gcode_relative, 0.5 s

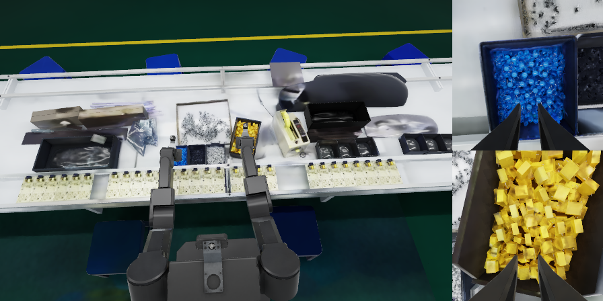R 657 -178 117, 46 -3 -89, -8 -100 -1, 22. L 609 219 86, 31 -3 -95, -8 -100 1, 20. Camera 37 -40 1329, 43 -2 -90, -6 -100 0

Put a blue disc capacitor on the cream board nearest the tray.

T1 G91 G1 X0.1 Y1.7 Z-0.3 A-0.1 B-0.1 C0.0 S22.6
T2 G91 G1 X1.1 Y1.1 Z-1.2 A-0.2 B0.5 C-0.1 S19.0
